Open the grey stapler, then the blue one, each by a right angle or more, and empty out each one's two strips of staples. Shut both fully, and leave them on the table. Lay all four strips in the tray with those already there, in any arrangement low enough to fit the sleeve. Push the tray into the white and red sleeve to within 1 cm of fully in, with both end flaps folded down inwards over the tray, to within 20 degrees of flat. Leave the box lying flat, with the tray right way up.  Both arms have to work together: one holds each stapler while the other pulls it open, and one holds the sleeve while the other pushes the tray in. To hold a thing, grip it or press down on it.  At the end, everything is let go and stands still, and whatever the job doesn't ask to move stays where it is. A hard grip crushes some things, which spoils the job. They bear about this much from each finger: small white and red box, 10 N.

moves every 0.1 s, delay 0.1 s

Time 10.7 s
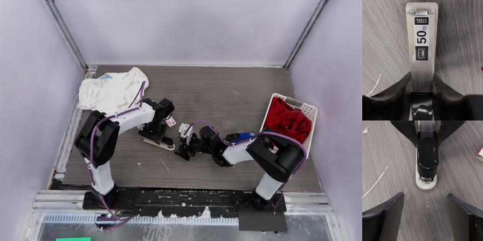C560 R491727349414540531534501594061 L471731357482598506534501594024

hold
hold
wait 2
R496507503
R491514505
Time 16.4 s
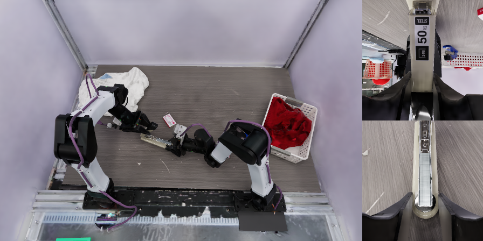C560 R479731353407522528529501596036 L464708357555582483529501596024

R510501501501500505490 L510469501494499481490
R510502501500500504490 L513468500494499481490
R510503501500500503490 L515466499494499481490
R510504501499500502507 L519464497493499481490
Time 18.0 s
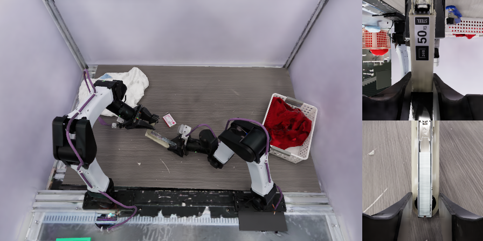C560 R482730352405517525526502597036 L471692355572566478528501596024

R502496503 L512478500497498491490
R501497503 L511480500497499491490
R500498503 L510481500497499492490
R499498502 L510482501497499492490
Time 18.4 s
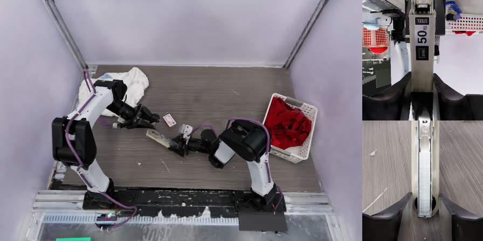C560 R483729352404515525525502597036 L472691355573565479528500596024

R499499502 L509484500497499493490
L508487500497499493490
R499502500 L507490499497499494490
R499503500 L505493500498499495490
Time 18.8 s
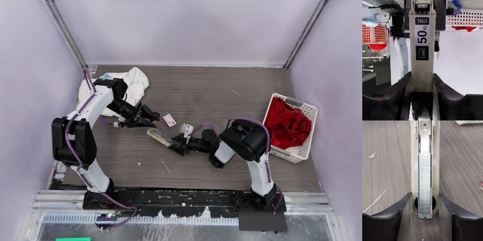C560 R483728353404514525526501597036 L473688355575563478528500596024

R499503500 L503496500498499497490
R500503500 L501498500
R500502500
R500502500
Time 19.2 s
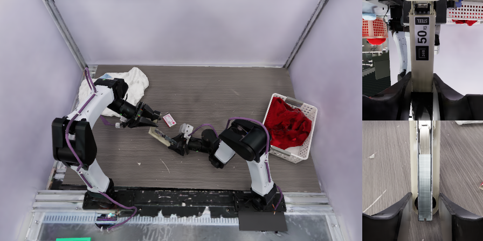C560 R483728353404513525526501597036 L474686355577559478527501596024

R500503500 L499502501
R500502500 L499502501
R500502500 L499502501
R500502500 L499502501
R500502500 L499502501
R500502501
R500502501
R500502501
R501502501
R501502500
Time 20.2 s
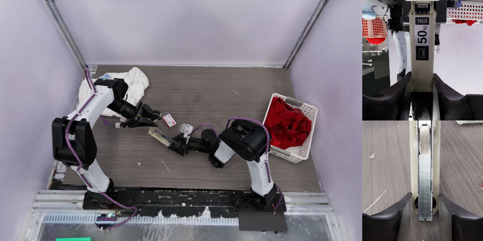C560 R482728353404514525526501597036 L474686355577559478527501596024

hold
R501502500500501499520
R501501500500501499520
R500499499500500500516
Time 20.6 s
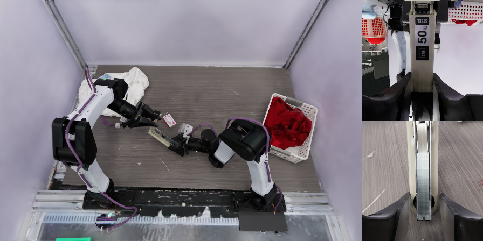C560 R483729353405516527528502596047 L474686355577559477526502596024

R498493497502497503500 L499502502
R497491497503497503500 L500502502
R497491497503497503500 L500502502503501500490
R497491497503497503500 L500501501503501500490
R510486495503498503500 L500502502
R522481492503498503500 L500502502
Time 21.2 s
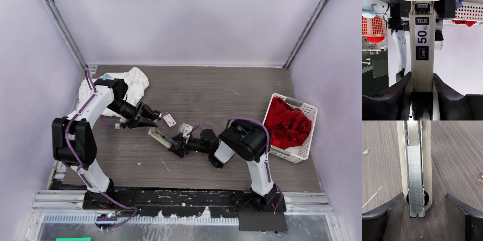C560 R483730353406518528529503596056 L474686354577559477526503596024

R534475492498504502500 L500501502
R538466496495510504500 L500501502
R536465500487519504500 L483498509511496495490
R536475502478527502500 L467494516519492491490
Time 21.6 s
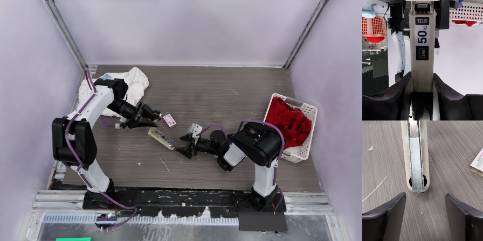C560 R493724351407516533534504594056 L474686355577559477526503596024

R538486506471533500500 L458494517527488488490
R542494509467537498500 L458491514533487488490
R547504511464540497500 L473494509537488491490
R551512510461541496500 L483498509540489494490
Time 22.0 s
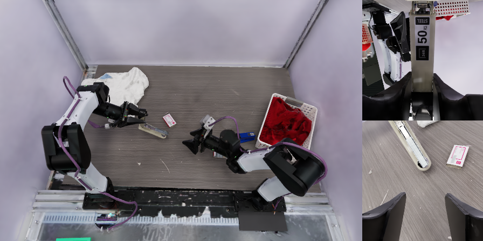C560 R503711354418517554557521579056 L461687360583556501511483598024

R552517509460542495508 L493505512541489498490
R551514509461542496508 L498509518540487501490
R551511509463543497510 L503512527540485505490
R552511507463543497505 L505513534541483509490
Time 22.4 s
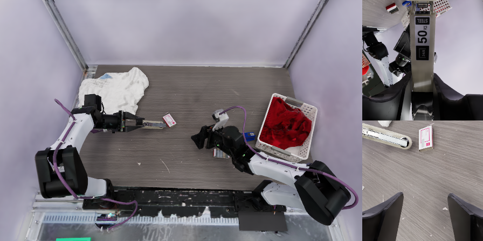C560 R515710357441538571580541544064 L459692358582551526501453588024

R553512504464543497505 L509518542540481515490
R553510501465542497500 L511519548540479518490
R553509499466542497500 L511521555538477521490
R553510498466542497500 L508523559536474522490
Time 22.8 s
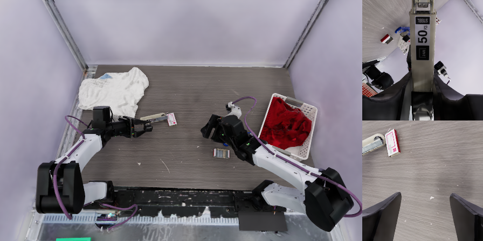C560 R527709361469560574588548498069 L465703362574549547500430572025

R553512496465542497500 L506524563532472522490
R553512493466541497500 L503524562530472521490
R552512491466541497500 L497520552526476520490
R550511490467541497500 L491516542524480519490
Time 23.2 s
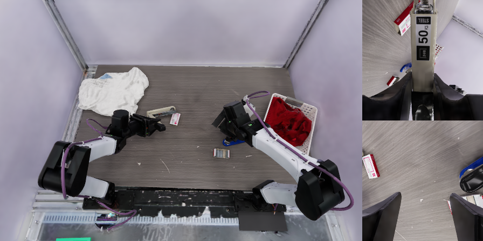C560 R540710365495580560578541452069 L472715373557550566508417555025

R549512489467540497500 L486511528520487518490
R548512487467540498500 L486510518517493518490
R547511485467540498500 L484509511514497519490
R544510484467539499500 L483512507513499520490
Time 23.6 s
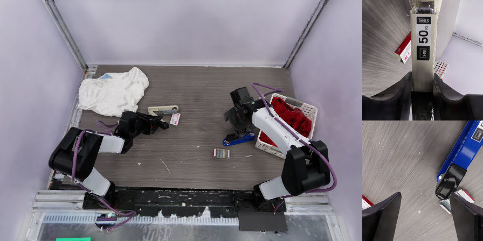C560 R554714368514593533552522417069 L472721380546547575517412545025

R529505481475528499500 L483514504511500522490
R516502479482517499500 L482517502509501523490
R505497477489508499500 L481519499508502525490
R501495482492504499500 L480522497506502526490
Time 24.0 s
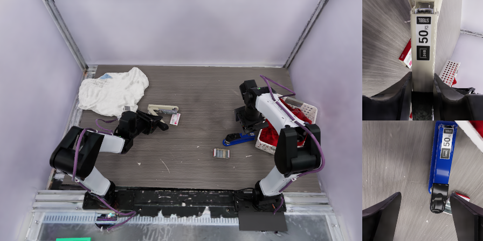C560 R564717368519598511528505404069 L472721380545545577531411534024

R501495486494503499500 L480525495505502527490
R501495488495502499500 L480528493503502528490
R500496489495501499500 L480528493500500524490
R500497490496501499500 L480528494498497520490
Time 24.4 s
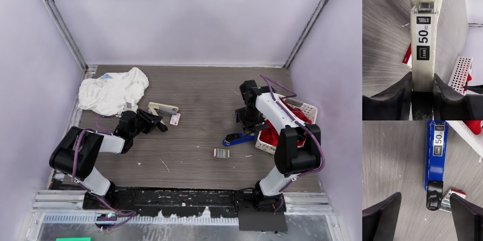C560 R564716366519598507525502403069 L471721380546543578546414521024

R500498493497500499500 L480528494496495517490
R500500495 L480528494495494515490
L480528494494493514490
L480528494494493514490
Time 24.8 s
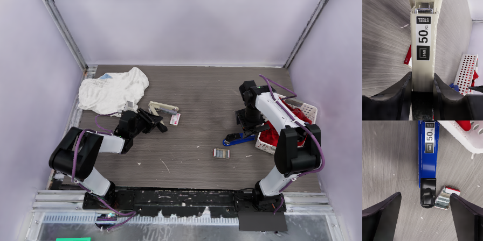C560 R564716364520598504524499403069 L471721380546543578549415518025

L480528495494492513490
L480528495493492511490
L480528495492492510490
L481527494492492509490
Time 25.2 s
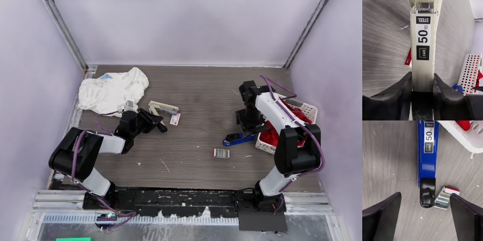C560 R564715363520598504525499403069 L471721380545543579552416516025

L483527493492492508490
L483515493491492508490
L482504494491492508490
L482493495492491507490
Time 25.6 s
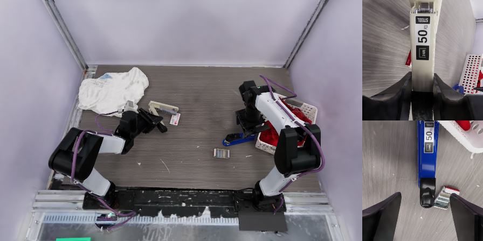C560 R564715363520598504525499403069 L471721380544544579553417517025

L486484499493491506490
L492486509497484503490
L496489519501477500490
L500493527506471498490
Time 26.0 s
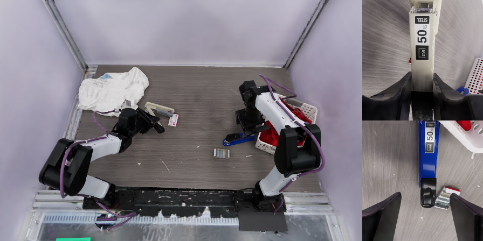C560 R564715364520598504525499403069 L468719378535552578558423525025

L499494532508467496490
L499495534509466494490
L499493534510466493490
L500492533511466492490
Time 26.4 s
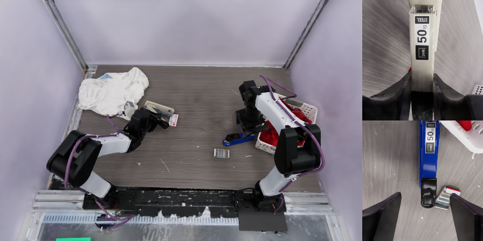C560 R564715364520598504525499403069 L470720384514550586554424535025

L501491532512466492490
L503490531513467491490
L504488530514467491490
L506486529515468490490
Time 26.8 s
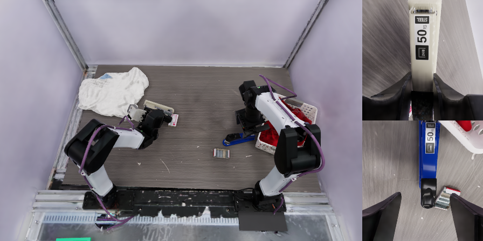C560 R564716364520598504525499403069 L470724391487545588545423546025

L508484529516468489490
L507481523516476488490
L505478518515483488490
L500483512513489488490
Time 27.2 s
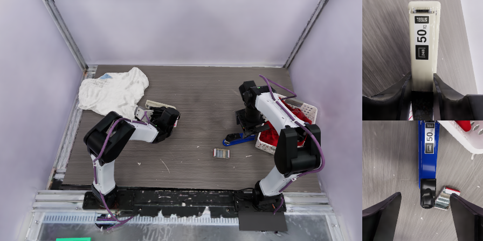C560 R564716364520598504525499403069 L472726397467540585536422551025

L501487512512491489490
L502492513512493490490
L503496513512494490490
L504500512511495491490
